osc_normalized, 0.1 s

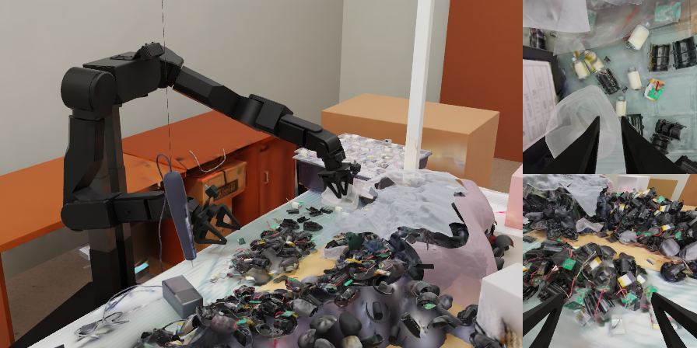R 440 -229 85, 94 -1 -35, 0 -100 3, 99. L 651 211 64, 30 0 -95, -45 -88 -14, 24. Camera 1032 -1606 804, -32 88 -34, 94 34 0

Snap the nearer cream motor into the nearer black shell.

[0.000, 0.000, 0.000, 0.000, 0.000, 0.000, -0.99, 0.001, 0.000, -0.015, 0.000, 0.000, 0.000, 0.50]
